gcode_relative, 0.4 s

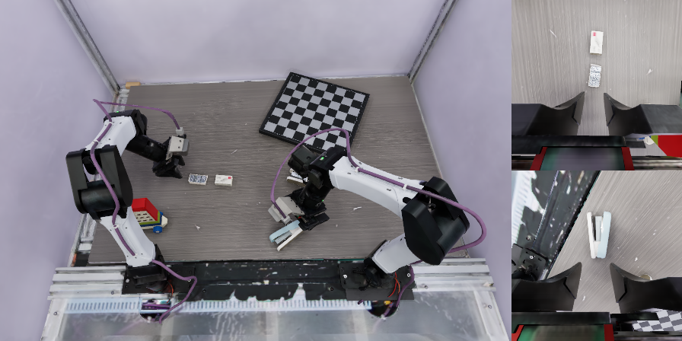R 145 -107 76, -32 37 -87, 82 56 -6, 58. L 321 256 78, -4 -70 -71, -100 5 1, 39. Camera -176 -5 948, 48 3 -87, -1 -100 -4

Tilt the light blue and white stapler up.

T1 G91 G1 X0.8 Y0.2 Z-2.1 A0.2 B0.1 C-0.2 S58.9
T2 G91 G1 X-0.3 Y0.1 Z1.6 A0.0 B0.0 C0.0 S39.9
